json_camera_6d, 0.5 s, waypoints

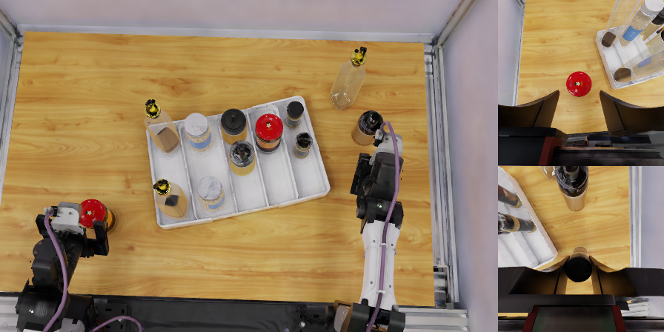R 285 33 1376, 12 -38 91, 98 20 -5, 40. L -369 127 1303, 10 -70 70, 99 10 -4, 88. Camera 1465, 0 -25 -97
{"right": {"position": [0.285, 0.033, 1.376], "rotation": [0.162, -0.902, -0.401, 0.979, 0.198, -0.049], "gripper": 0.040}, "left": {"position": [-0.369, 0.127, 1.303], "rotation": [0.042, -0.703, -0.710, 0.994, 0.099, -0.040], "gripper": 0.088}}

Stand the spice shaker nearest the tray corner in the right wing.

{"right": {"position": [0.167, -0.002, 1.353], "rotation": [-0.118, -0.889, -0.443, 0.988, -0.149, 0.036], "gripper": 0.027}, "left": {"position": [-0.368, 0.127, 1.304], "rotation": [0.045, -0.703, -0.710, 0.994, 0.102, -0.038], "gripper": 0.088}}
